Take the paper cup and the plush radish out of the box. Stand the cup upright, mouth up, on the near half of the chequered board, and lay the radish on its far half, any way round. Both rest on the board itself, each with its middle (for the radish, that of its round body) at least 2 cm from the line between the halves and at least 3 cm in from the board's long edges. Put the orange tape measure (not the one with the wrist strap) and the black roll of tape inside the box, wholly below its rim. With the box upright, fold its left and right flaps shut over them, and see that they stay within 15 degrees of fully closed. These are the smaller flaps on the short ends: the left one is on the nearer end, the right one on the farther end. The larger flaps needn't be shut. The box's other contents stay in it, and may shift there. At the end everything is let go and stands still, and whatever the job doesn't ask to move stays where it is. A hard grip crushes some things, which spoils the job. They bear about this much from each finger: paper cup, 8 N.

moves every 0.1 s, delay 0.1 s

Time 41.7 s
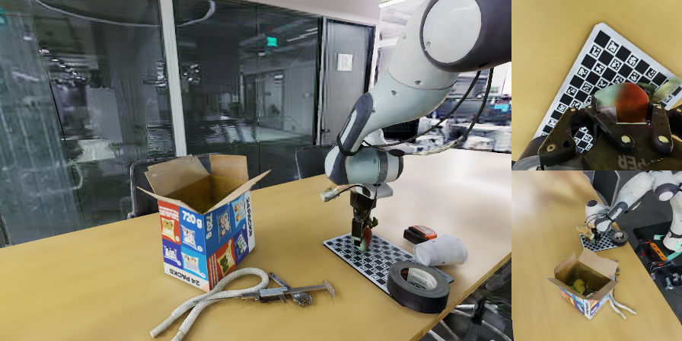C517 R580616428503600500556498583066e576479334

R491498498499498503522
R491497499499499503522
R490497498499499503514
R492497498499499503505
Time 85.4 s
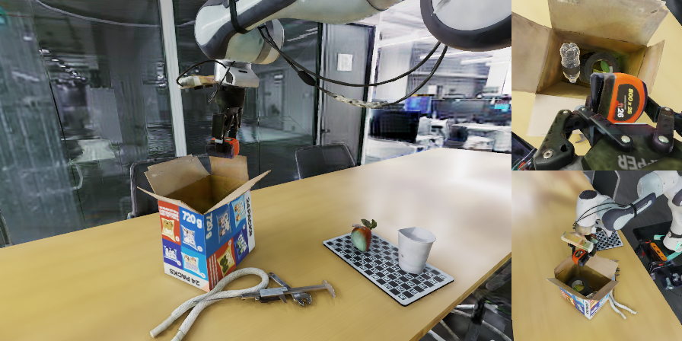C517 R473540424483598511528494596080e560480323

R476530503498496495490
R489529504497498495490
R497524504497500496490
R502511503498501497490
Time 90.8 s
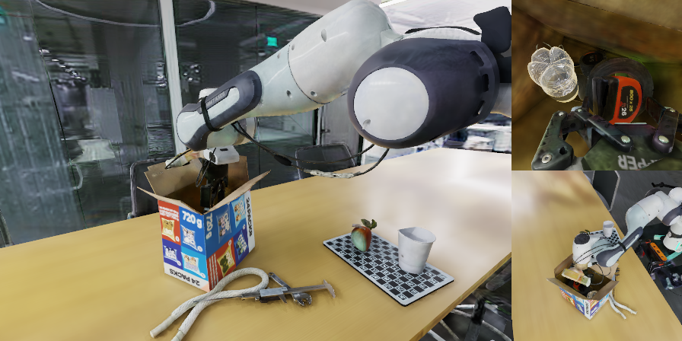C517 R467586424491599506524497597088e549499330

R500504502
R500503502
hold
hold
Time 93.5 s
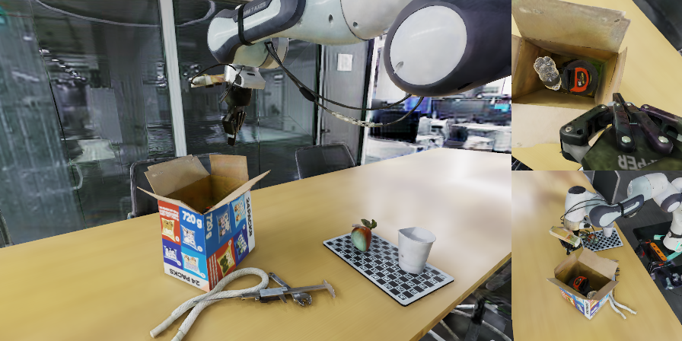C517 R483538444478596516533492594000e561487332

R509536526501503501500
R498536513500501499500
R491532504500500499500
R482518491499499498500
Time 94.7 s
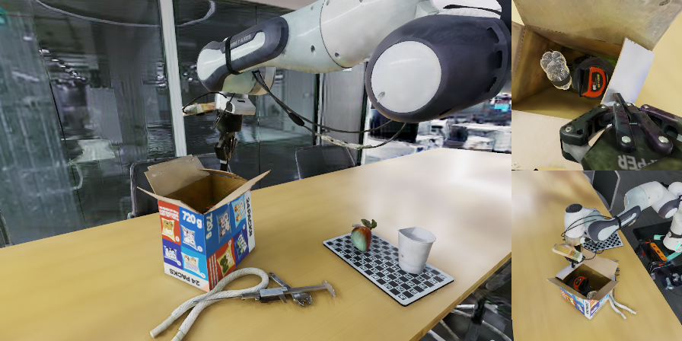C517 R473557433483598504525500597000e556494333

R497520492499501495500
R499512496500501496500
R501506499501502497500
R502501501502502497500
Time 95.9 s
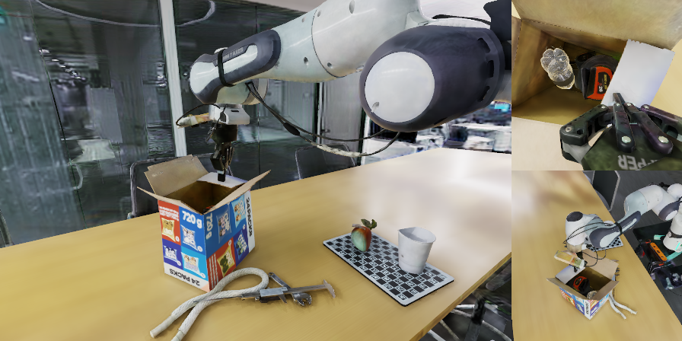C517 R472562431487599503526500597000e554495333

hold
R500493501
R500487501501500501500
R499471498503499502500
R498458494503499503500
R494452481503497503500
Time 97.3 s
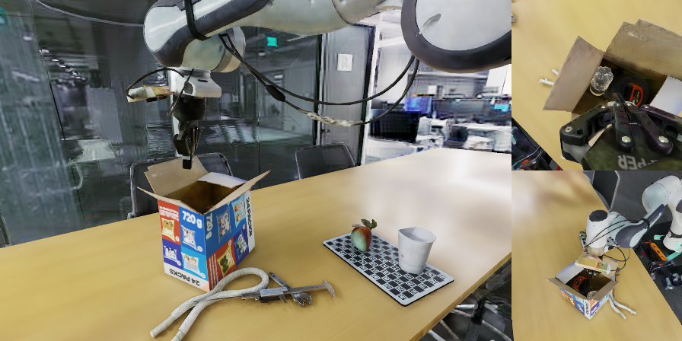C517 R453544398485599503507498600000e554481317

R479500427498489499500
R484506439499491500500
R488512448499492500500
R495525464499495500500
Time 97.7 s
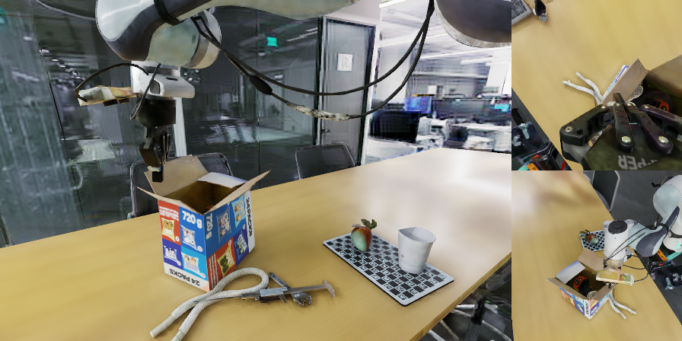C517 R444545378486599500496499600000e552478311

R499536475499496500500
R504539487
R506537493
R508525499
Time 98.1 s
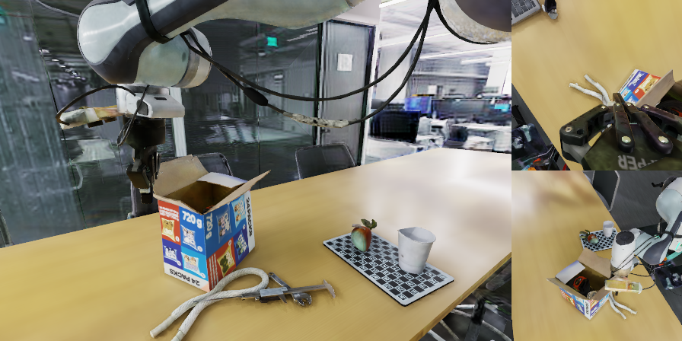C517 R442556373488599499494500600000e552478309

R508515502500500502500
R511497509500501502500
R515483516500502502500
R522475525500504502500
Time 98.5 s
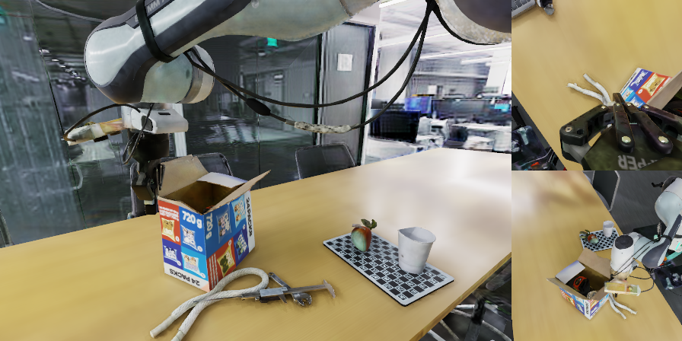C517 R444559374487599500495500600000e553477309

R527470532500505501500
R531475536499506501500
R534482539499507500500
R534496538498507500500
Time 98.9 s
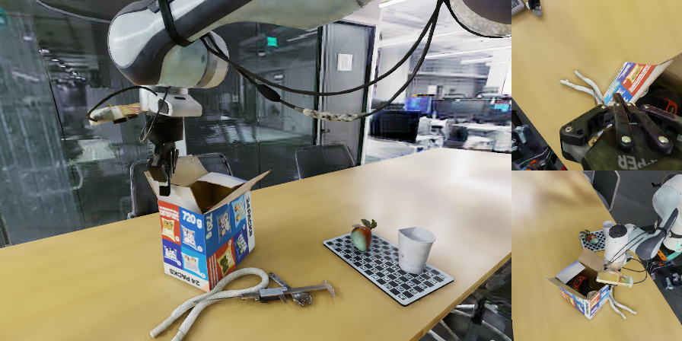C517 R450551385486599502502498600000e555476311

R532507536498506500500
R526516528498505500500
R521523522498504500500
R516528517498502501500
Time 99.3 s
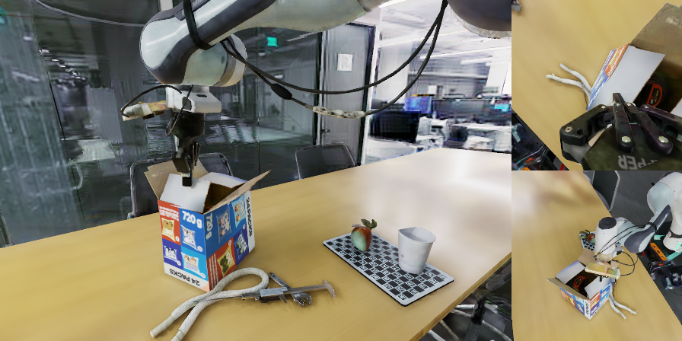C517 R459553396488599503509498600000e557476314

R512529514498502502500
R509526511498501503500
R508521509498501503500
R505513505499500503500
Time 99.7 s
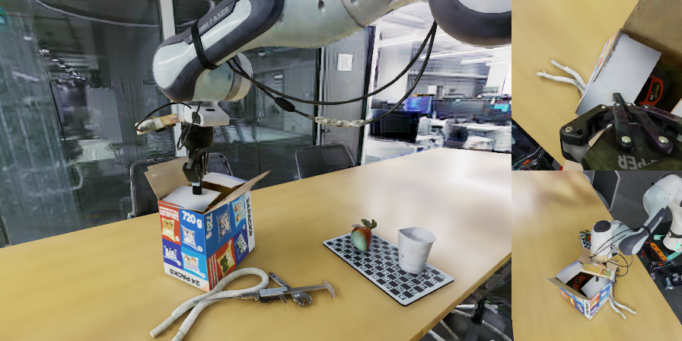C517 R462561400489599503512498599000e556478316

R503507502499499503500
R501503500499498503500
R501502499499498503500
R501501499499498503500
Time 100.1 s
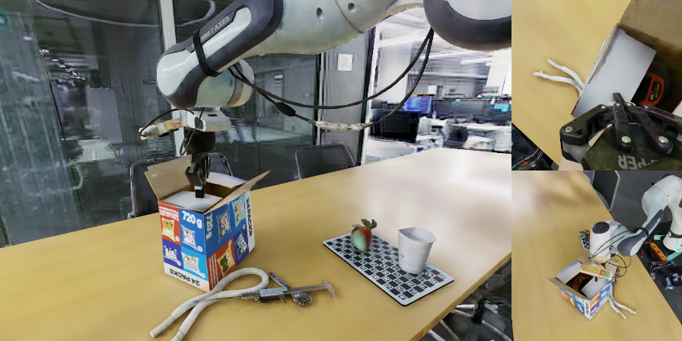C517 R463562401489599503513498599000e556478317

R501501499499498503500
R501501499499499503500
R502501499
R502499498
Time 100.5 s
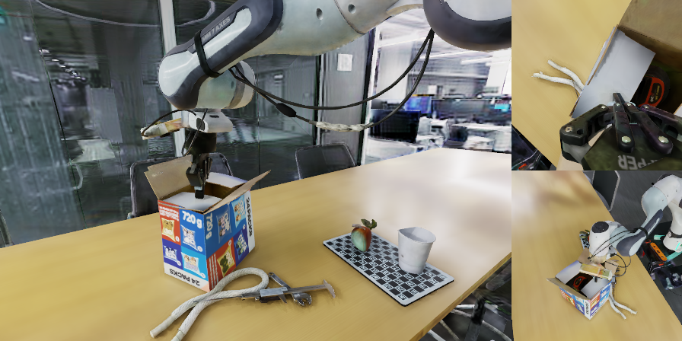C517 R462563401487599502512499599000e557478317

R502498497
R502497497
R501497497
R500498498
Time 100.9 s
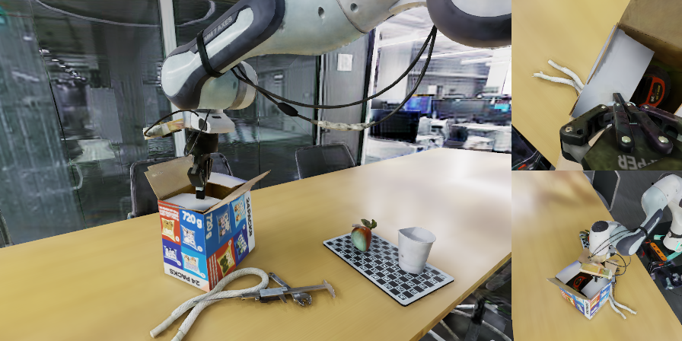C517 R463563401486599502512500599000e557478317

hold
hold
hold
hold
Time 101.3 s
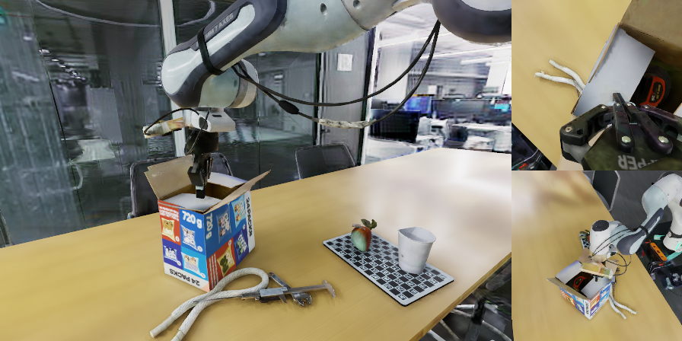C517 R463562400486599502511500599000e558477316

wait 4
R500493501
R500486501
R502467500
R504450498
R514440493499500499540
R524436488499500498540
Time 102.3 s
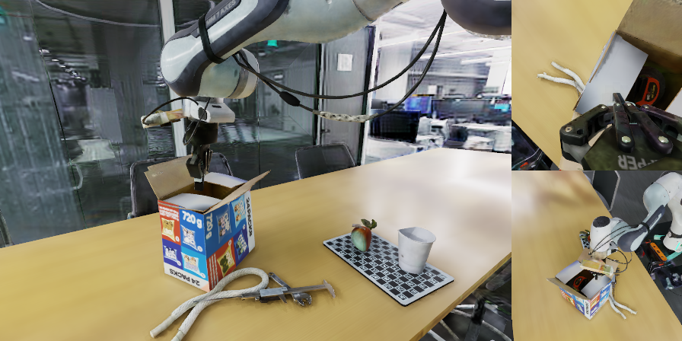C517 R463553400484599503511499599003e560474315

R530446485499501497540
R533456484499501497540
R530472486500500496540
R527483487500500496540
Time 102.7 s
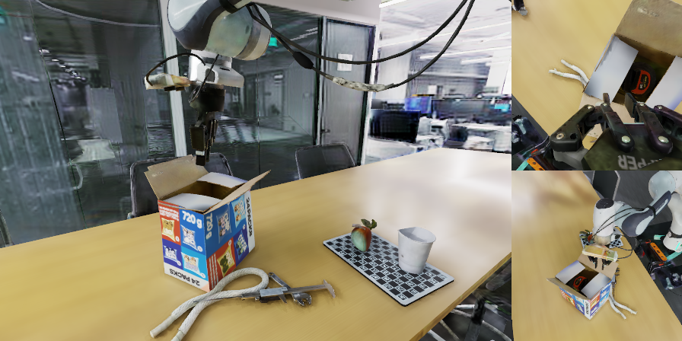C517 R469537397482598502511500599040e565469312

R520493490500500495540
R516499493500500495538
R512501496500500495529
R511501498501501496520
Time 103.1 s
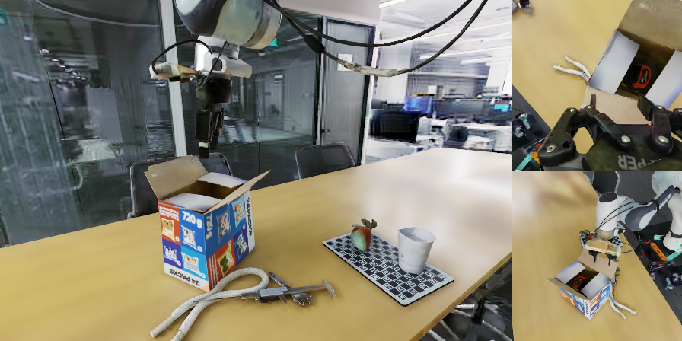C517 R471535395483598501511501599078e568466310

R510500499501501496510
R509499499501501496500
R507498498500501497500
R505498498
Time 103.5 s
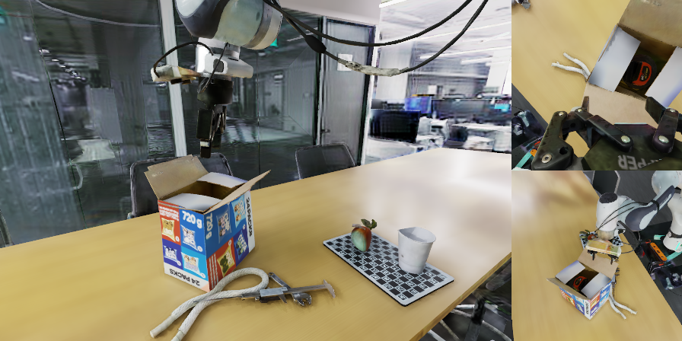C517 R473535395485599502511500599088e569466309

R503499499
hold
hold
hold
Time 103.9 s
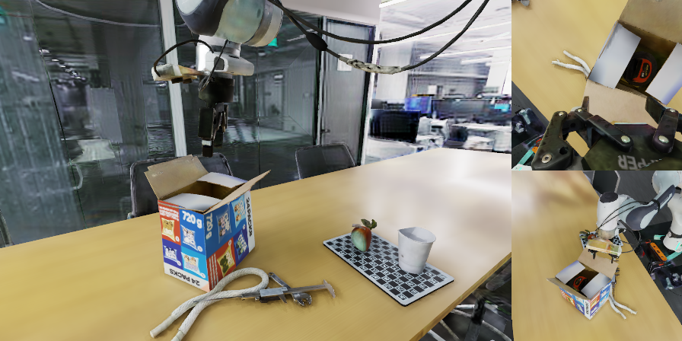C517 R474535395486599502512500599088e569466309

hold
hold
hold
hold
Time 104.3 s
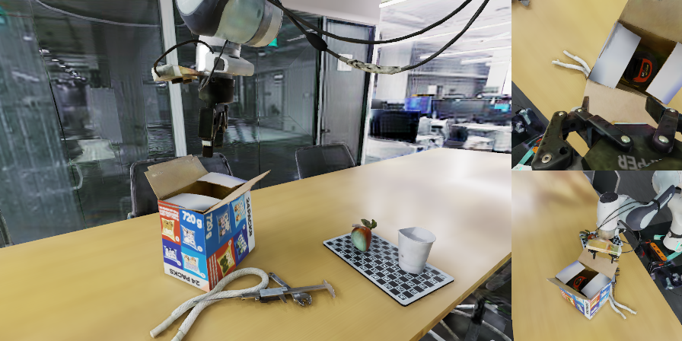C517 R474535395486599501512500599088e569466309

hold
hold
hold
hold
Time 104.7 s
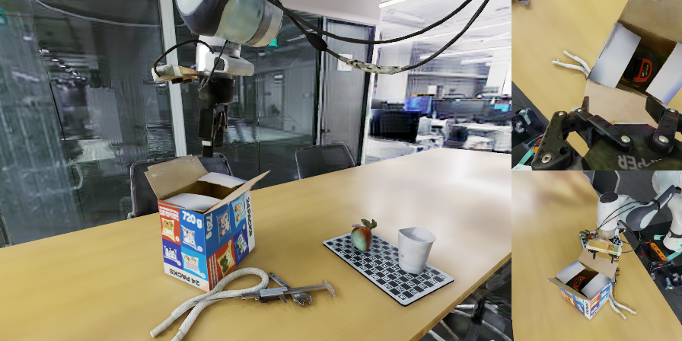C517 R474535395486599501512500599088e569466309

hold
hold
hold
hold
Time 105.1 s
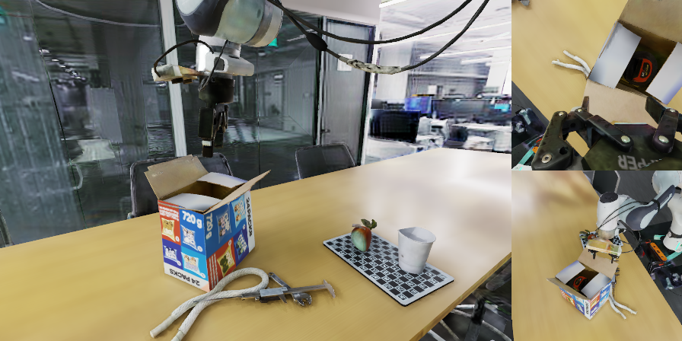C517 R474535395486599501512500599088e569466309

done
